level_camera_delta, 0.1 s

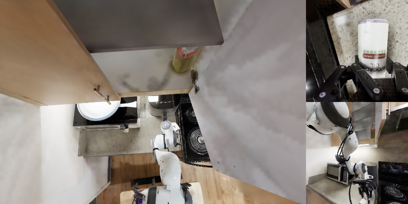R 157 1328 69, 21 96 -20, -96 24 16, 54. Camera 1351, 0 96 29, 100 0 0

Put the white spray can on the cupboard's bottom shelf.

R495460499501500500461
